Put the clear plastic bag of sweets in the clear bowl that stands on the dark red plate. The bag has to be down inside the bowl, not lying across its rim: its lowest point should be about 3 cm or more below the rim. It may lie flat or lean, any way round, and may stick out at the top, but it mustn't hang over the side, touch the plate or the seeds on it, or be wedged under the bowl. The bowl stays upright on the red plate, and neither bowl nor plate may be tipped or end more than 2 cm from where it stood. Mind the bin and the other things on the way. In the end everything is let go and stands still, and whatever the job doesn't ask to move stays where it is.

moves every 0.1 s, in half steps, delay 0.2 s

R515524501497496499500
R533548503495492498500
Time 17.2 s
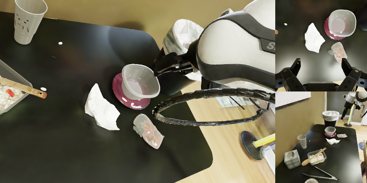C543 R575593354498595531593491536089e579492223

R548570504493488498500
R556584508492486496500
R557588509491484499500
R534564511494488500500
R532562512496488499500
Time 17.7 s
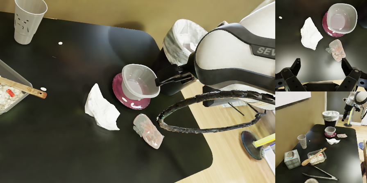C543 R584604353498597525591491541089e580491229

R535562515496488499500
R545570518495486498500
R536554519496488499500
R539558520495488498500
R542562521495488498500
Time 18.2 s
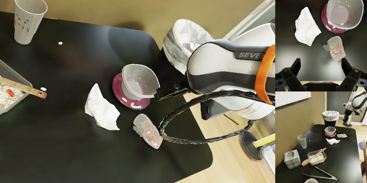C543 R591616353497598521588493547089e579491241

R550572522495486498500
R541556519495488498500
R544562522494488496500
R546566522494488496500
R552574522494486496500
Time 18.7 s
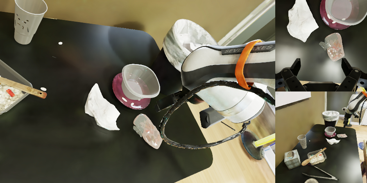C543 R598628353496599516585495553089e577492254

R543560521496488495500
R550564520495488493500
R554568519494488494500
R560576519494486496500
R547560519497490497500
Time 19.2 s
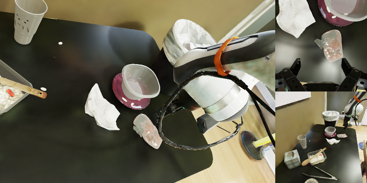C543 R605639354497599511581496559089e574497269

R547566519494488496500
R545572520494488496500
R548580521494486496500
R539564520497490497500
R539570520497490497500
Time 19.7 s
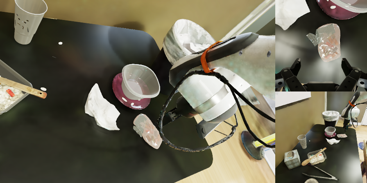C543 R613652355498600505576498565089e574503282

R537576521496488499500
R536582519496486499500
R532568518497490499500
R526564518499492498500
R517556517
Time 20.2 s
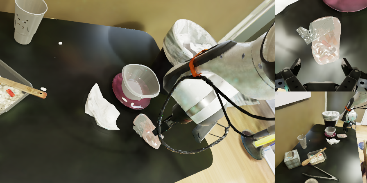C543 R619665355499600500572500570089e576512292

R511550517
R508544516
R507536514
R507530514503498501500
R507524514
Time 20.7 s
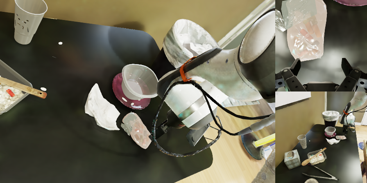C543 R620674356500600499570501571089e578519299

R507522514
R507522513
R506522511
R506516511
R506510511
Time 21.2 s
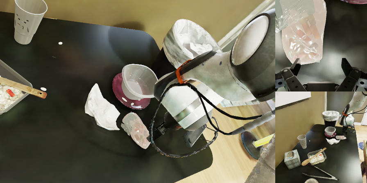C543 R621678356500600498570501572089e579522301

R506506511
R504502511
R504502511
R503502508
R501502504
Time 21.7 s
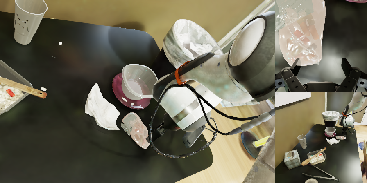C543 R621679357500600499570501572089e580523302

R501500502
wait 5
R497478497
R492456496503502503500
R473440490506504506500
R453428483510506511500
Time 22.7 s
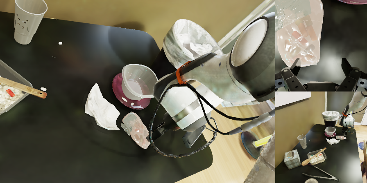C543 R621679358500600500570500572089e581522301

R437450472511508513500
R431472467511506513500
R440492464508506512500
R461496469505504507500
R476502475
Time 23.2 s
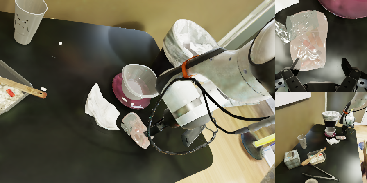C543 R613674358493599508573500569089e581517297

R485504482
R486508486503500503500
R489512487
R491516486
R493518486
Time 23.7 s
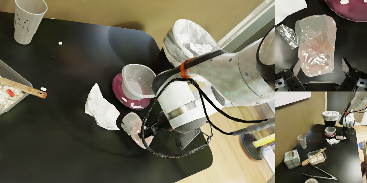C543 R609676357491599510574500568089e583517297

R492520488
R492516490500500500500
R495510493
R498506494
R499502496
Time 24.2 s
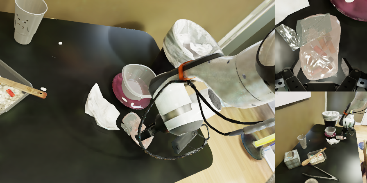C543 R608679356491599510574500568089e585519298

hold
hold
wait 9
R501500497500500500460
R499502498500500500460
R500502500500500500460
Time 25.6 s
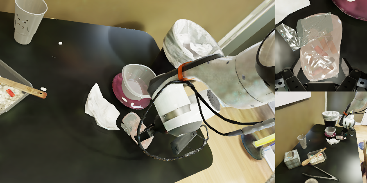C543 R608679355491599510574500568088e586519298

R500500500500500500460
R500500500500500500460
R500500500500500500460
R500500500500500500460
R500500500500500500462
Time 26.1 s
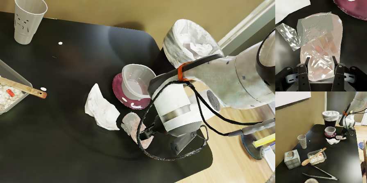C543 R608679355491599510574500568039e586519298

R500502500501500502468
R500502500501500502469
R500502500498500501469
R500502500498500501469
R500476500
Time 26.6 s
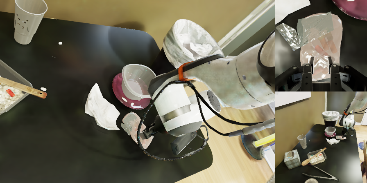C543 R608679355491599511574500568032e586519297

R500450500
R500422500498512501490
R496400499498524501490
R487390498499536503490
R482390496497544503490
R478398497497550503490
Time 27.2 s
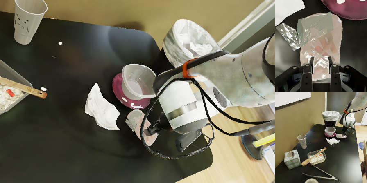C543 R610670357493599512579498561032e582514294

R479404501497552503490
R479414512497554503490
R478422523498554505490
R477434536498554505490
R476444547497554503490
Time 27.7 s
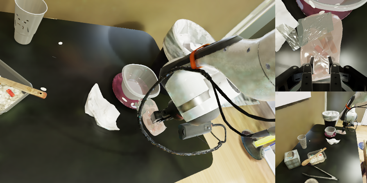C543 R609656361497599514594498533032e575507286

R479456559497554503490
R480466569497554503490
R482476574496554501490
R488488579496554499490
R491496582495554498490
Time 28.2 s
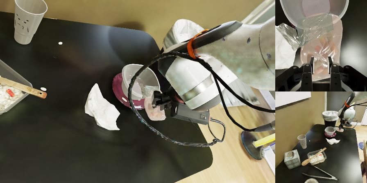C543 R604648370499599516600501501032e569506285

R492502584495554498490
R492506586493554498490
R492506586493554498490
R493506587495554498490
R493506587494554496490
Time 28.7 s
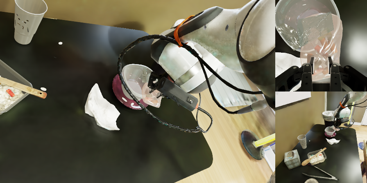C543 R601648384503599515595502468032e563511291

R498504565494538496490
R496506561494536496490
R496504554496534495490
R496502554497534497490
R496500542497526497490
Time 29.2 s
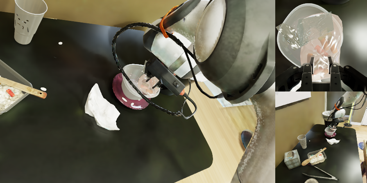C543 R600650395506599513583502445032e558518298

R496500537495522498490
R495500534495522498490
R494498532497520497490
R494498530497520497490
R493498528497518497490
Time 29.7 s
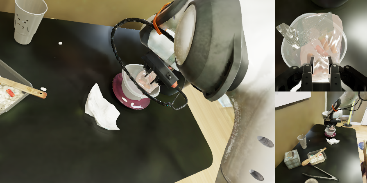C543 R599651400508599512575502434032e556523301

R491498529497518497490
R493498528497518497490
R493496522497514499490
R493494517497510499490
R495494510496506499490
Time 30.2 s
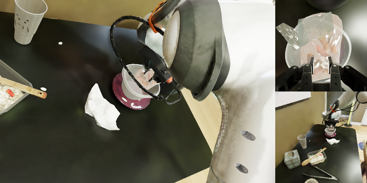C543 R599652404509599511570501428032e555526303

R494492508496506499490
R496490508496506499490
R496490508497506499490
R496492508
R495496504
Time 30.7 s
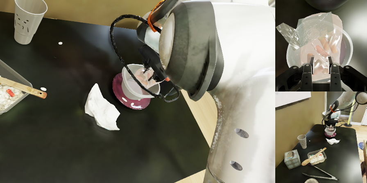C543 R598652405509599510568501427032e554527304

hold
hold
hold
hold
hold
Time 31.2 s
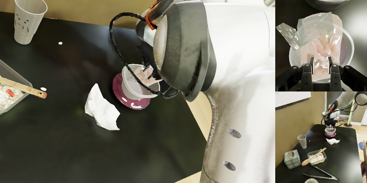C543 R598651405510599509567500426032e553528304

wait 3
R500518500
R500538500
R500558500
R499572503
R501574508
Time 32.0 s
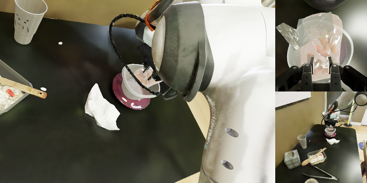C543 R598654404510599508567499426032e553530305

R503566514
R504554516
R504536516
R504528516504496501490
R504524516504496501490
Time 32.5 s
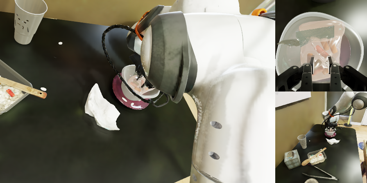C543 R598665403511599507566498425032e552535308

R501524515505496502490
R501526515505496502490
R502526512505496502490
R502526512505496502490
R502522512507496502490
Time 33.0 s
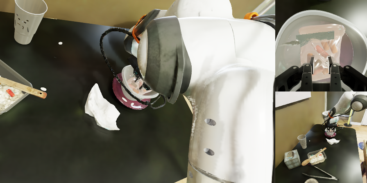C543 R598669404511599506566497425032e553538309

R502516512507496502490
R502512512505496502490
R502508512505496502490
R502506512505496502490
R501506510
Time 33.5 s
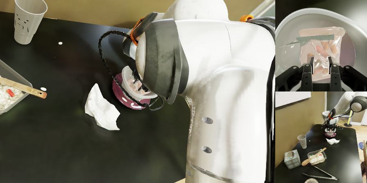C543 R598671404511599507566498425032e553539310

R502504506
hold
hold
R498500501500500500527
R497498499500500500527
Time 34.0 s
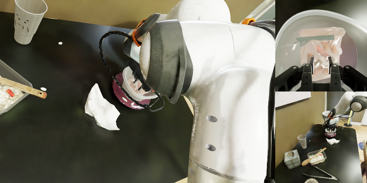C543 R598671405510599509567500426032e555540311

R499498498499500498527
R499496498499500498519
R499466496499500498510
R496436495
R494394489
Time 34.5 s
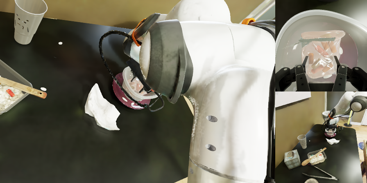C543 R598671406510599510568500426059e555538310

R491360482
R486342467494502500500
R484336455492504503500
R486382448492506503500
R489432446491506503500
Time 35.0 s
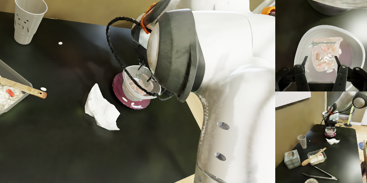C543 R598650410511599513569502428059e554531306

R494474447490506501500
R498496454491506499500
R498500460490506497500
R498498465492506496500
R496492472495504498500
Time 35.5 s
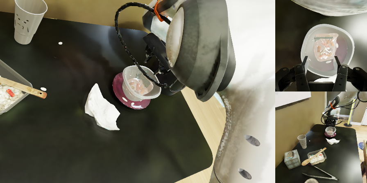C543 R597642407509599512569502427059e554523301

R495490481
R498488488
R500492494
R502496499
hold
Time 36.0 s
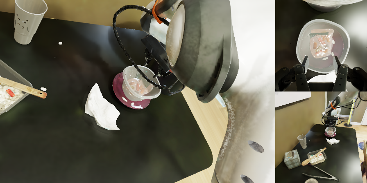C543 R596641404511599509567500426059e553522299

R501504504
R501504504
R501504504
R501504504
R501504504
R501504504
R501504504
R501504504
R501504504
R501504504
R501504504
R499502504
R500500506
R500500506
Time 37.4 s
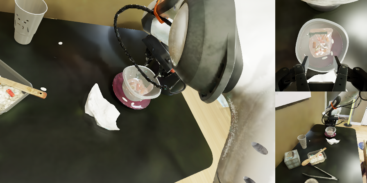C543 R596642403510599509567500426059e553521299

R500498506
R500498506
R500498506
R502500506
hold
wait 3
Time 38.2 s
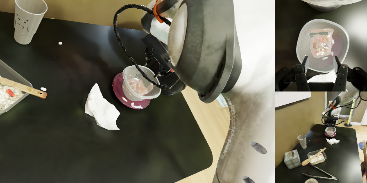C543 R596641404511599509568500426059e553521299

hold
hold
hold
hold
hold
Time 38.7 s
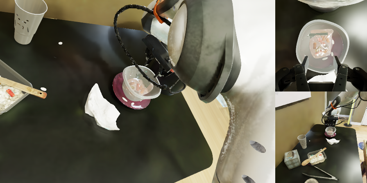C543 R597641404511599509567500426059e553522299

done
